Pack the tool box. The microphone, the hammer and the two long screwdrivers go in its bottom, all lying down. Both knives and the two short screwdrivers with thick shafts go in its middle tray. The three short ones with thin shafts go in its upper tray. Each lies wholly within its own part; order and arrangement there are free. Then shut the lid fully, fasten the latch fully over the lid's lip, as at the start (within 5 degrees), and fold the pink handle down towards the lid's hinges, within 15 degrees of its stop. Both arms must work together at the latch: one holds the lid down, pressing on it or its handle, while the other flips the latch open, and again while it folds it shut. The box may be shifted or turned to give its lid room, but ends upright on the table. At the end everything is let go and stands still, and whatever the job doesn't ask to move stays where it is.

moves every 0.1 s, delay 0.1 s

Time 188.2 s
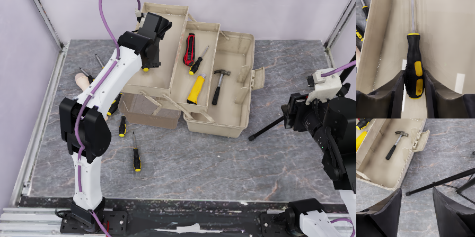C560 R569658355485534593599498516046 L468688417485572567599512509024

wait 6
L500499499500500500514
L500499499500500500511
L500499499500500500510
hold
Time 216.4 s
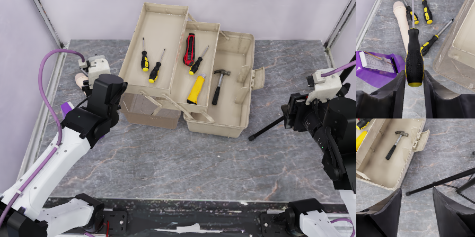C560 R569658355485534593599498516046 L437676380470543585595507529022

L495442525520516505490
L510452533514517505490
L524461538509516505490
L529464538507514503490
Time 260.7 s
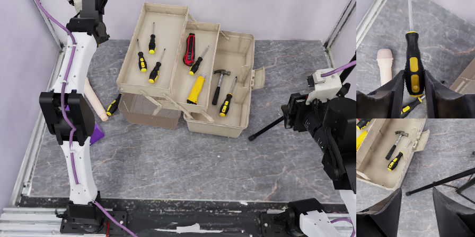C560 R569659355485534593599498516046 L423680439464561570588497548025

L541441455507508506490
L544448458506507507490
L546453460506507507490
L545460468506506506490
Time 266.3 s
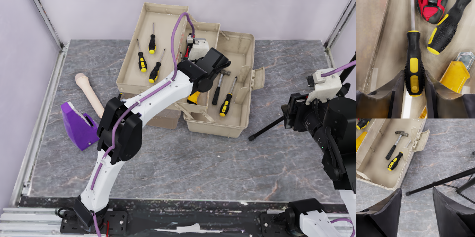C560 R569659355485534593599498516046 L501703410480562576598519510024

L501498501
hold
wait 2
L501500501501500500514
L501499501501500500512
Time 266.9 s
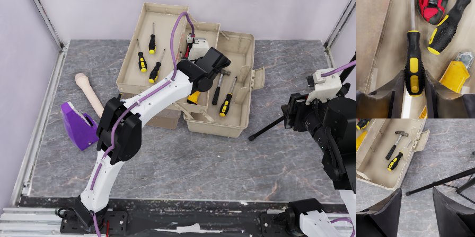C560 R569659355485534593599498516046 L501702410480562576598519510024

L501500501501500500511
hold
hold
hold
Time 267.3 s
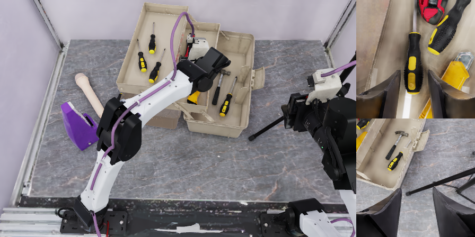C560 R569659355485534593599498516046 L501702410481561576598519510035

hold
L507483496
L513466491
L517448490502501500500
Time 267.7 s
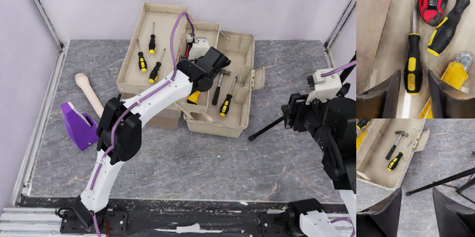C560 R569659355485534593599498516046 L501700410481561577598518510035

L520444490504502500500
L513457491504504503500
L507466495505505506500
L494468503506506506500
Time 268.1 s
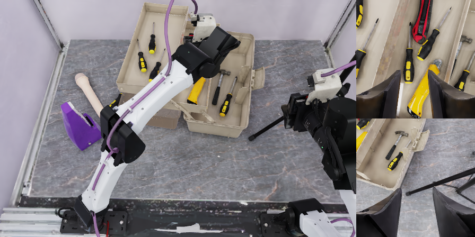C560 R569659355485534593599498516046 L508674409488552584599508509035

L488458509508507504500
L474451518509507501500
L463444523509507497500
L455456527506506496500
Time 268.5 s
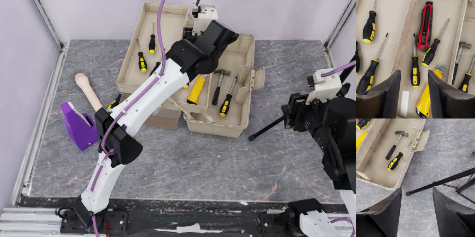C560 R569659355485534593599498516046 L505663411490546588599512505035

L457472528502506497500
L468489525499507499500
L475501523496509499500
L474505521495510499500
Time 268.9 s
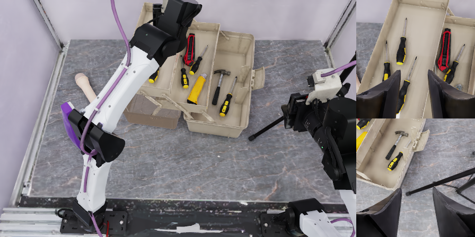C560 R569659355485534593599498516046 L488650419491541591600508506035

L471503520496509498500
L467501518496509497500
L467498516497509496500
L469499515498509496500
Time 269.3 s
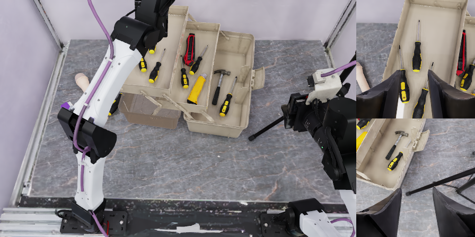C560 R569659355485534593599498516046 L475652425493545589600508504035

L468503514497509496500
L469505513497510496500
L469506513497510496500
L468508511497510495500
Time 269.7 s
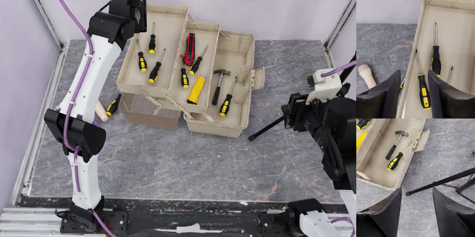C560 R569659355485534593599498516046 L461652429496548587600505502035

L468509510497511495500
L469509509497511495500
L471513507497512495500
L473519505496513495500
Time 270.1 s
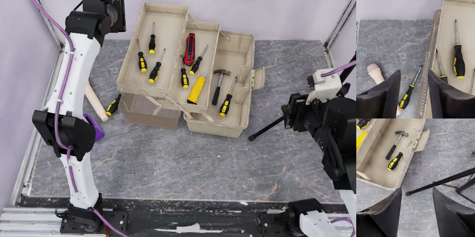C560 R569659355485534593599498516046 L447655431499552585600503500035

L476524503495514494500
L482529502494515494500
L488533501494515494500
L494536499494516494500
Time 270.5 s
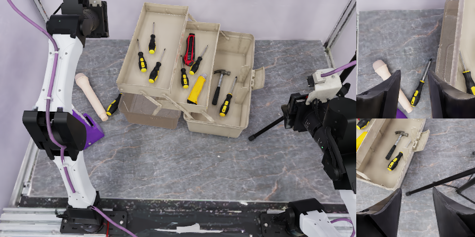C560 R569659355485534593599498516046 L435664431505559581600500494035

L500539496493516494500
L503539495493515494500
L506538493493515494500
L508538491493514493500
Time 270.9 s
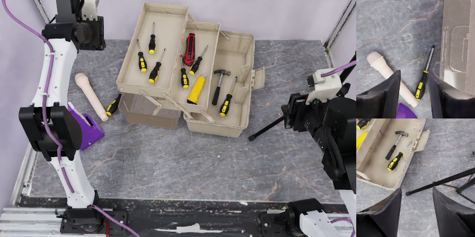C560 R569659355485534593599498516046 L432678428513568572599495486035

L509539489493514493500
L509539488493513493500
L509538486493513493500
L509537484493513492500
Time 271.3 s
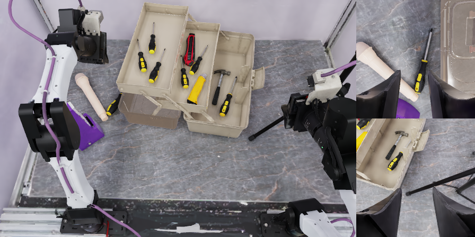C560 R569659355485534593599498516046 L432692423521575563597491479035

L509536484493513492500
L508537481492514491500
L508536479492514491500
L508536479491514490500
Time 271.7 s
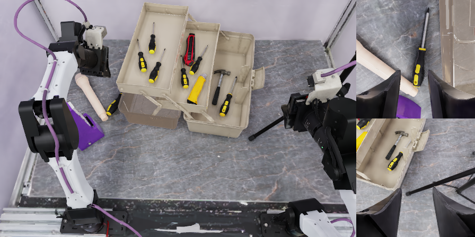C560 R569659355485534593599498516046 L433703416528580553595485472035

L509529484493511491500
L509526485494510491500
L510527484493510490500
L509528483492509490500
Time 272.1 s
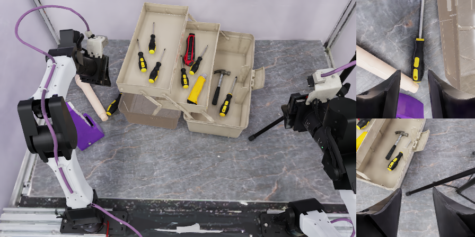C560 R569659355485534593599498516046 L432710411534582547592481466035

L508524485493508490500
L508524486493508490500
L509524486492507491500
L509523487492507491500
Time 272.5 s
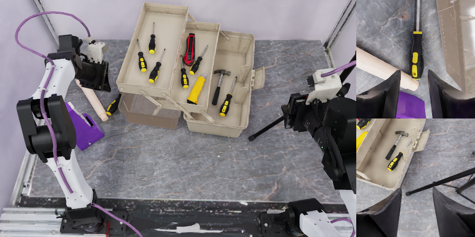C560 R569659355485534593599498516046 L432713408537582543590479463035

L510524486492506491500
L510526485491506490500
L509527485490505490500
L509522488492505491500
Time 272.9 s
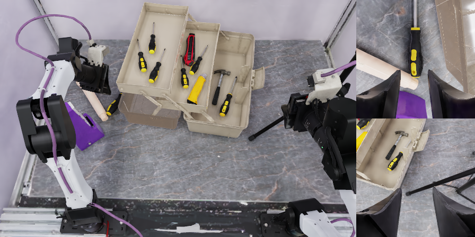C560 R569659355485534593599498516046 L432715406540582541589477460035

L509520490492504491500
L510518490493504492500
L510517491493503492500
L510517491493503492500
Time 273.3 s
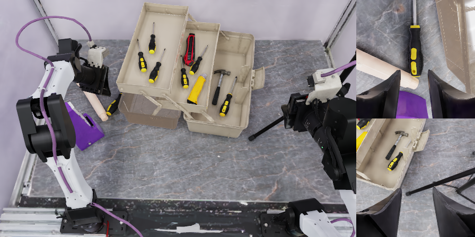C560 R569659355485534593599498516046 L432716406540582540588476460035

L510517492493503492500
L509515492493503492500
L507510494495502494500
L504502496498501496500
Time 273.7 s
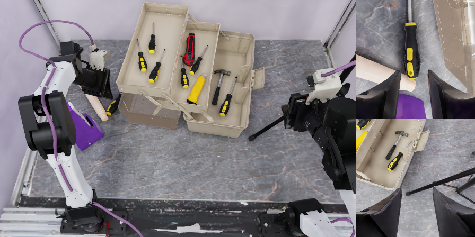C560 R569659355485534593599498516046 L434720404545583534586470460035

L502496500
L501495501
L500496501
L499497501
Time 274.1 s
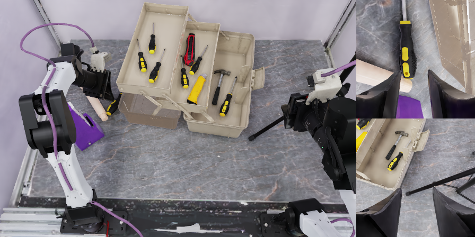C560 R569659355485534593599498516046 L435721403548582532585466459035

L499497501
L499497501
L499497501
L499497501
L499497501
L499497501
L499497501
L499497501
L502508503501500501508
L504518504501500501508
L504519504501500501507
L505522506
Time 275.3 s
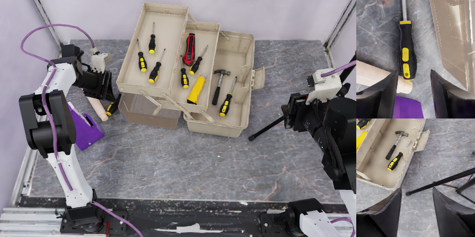C560 R569659355485534593599498516046 L435722402548582533585467459043

L505521509
L505524509
L505522506
L506524505
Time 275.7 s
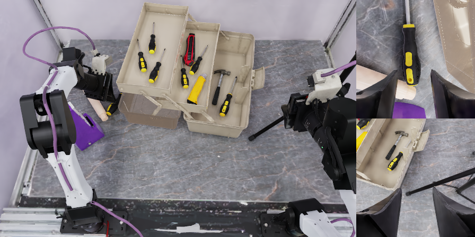C560 R569659355485534593599498516046 L435725404547581536585469458043

L506526503497499500500
L507528503496499500500
L507528502496499500500
L507528503496499500500
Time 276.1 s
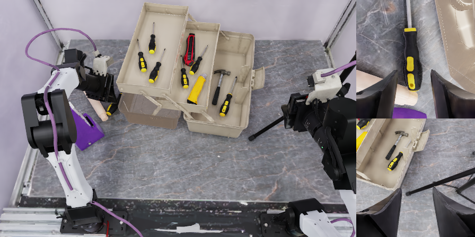C560 R569659355485534593599498516046 L436727405547580537585469458043

L507527502496499500500
L506524501496499500500
L505521501496499500500
L505519500496499500500
